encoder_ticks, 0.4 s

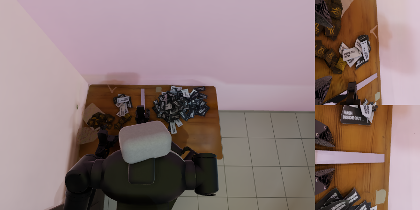R joints -7 -4 50 -94 -41 31 -56, 409 57 10, 70 4 -72, 6 -100 1, 44. L joints 59 13 4 -144 12 26 2, 274 230 116, 82 -11 -57, -13 -99 1, 92. Camera 41 -44 1268, 31 0 -95, 1 -100 1
1969,2001,2614,981,1586,2400,1409,44,2716,2195,2094,407,2183,2341,2074,92

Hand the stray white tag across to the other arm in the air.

1968,2000,2616,979,1581,2392,1408,45,2716,2195,2094,407,2183,2341,2074,92
